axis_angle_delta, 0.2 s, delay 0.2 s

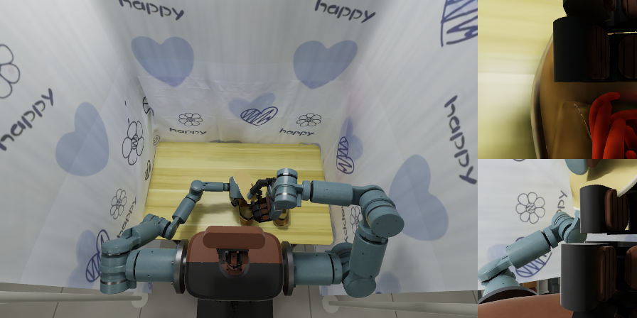R 248 -38 404, 1 100 -1, 46 0 89, 0, tips -72 -83 97, -68 -98 103, -39 -86 79, -14 -81 61, 6 -92 53. L 384 -37 52, 11 17 -98, 42 -90 -11, 117, tips -78 56 118, -104 186 106, -80 199 102, -12 82 61, 8 92 53. Camera -93 -13 1360, 48 0 -88, 2 -100 1

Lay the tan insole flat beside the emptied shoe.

right position: 0.0 0.0 0.0; rotation: -0.34 0.92 0.18 0.1; thumb: 0.0 0.0 0.0; index: 0.0 -0.1 0.1; middle: 0.0 0.0 0.0; ring: 0.0 0.0 0.0; little: 0.0 0.0 0.0
left position: 1.8 1.9 5.4; rotation: 0.15 -0.23 0.96 3.9; gripper: 13.2; thumb: -0.1 -0.3 0.1; index: -0.5 0.9 -0.6; middle: -0.5 0.9 -0.6; ring: 0.0 0.0 0.0; little: 0.0 0.0 0.0
